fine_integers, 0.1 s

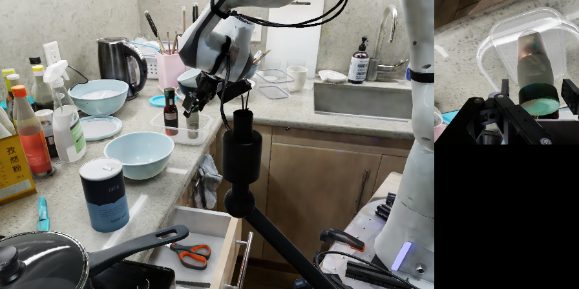R 679 -77 97, 50 4 -86, -7 100 0, 62. Camera -28 641 523, 57 -67 -48, -76 -65 0
67934,-7728,9744,-953,26119,251,6196

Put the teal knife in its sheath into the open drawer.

67743,-7645,9816,-961,26130,255,6209
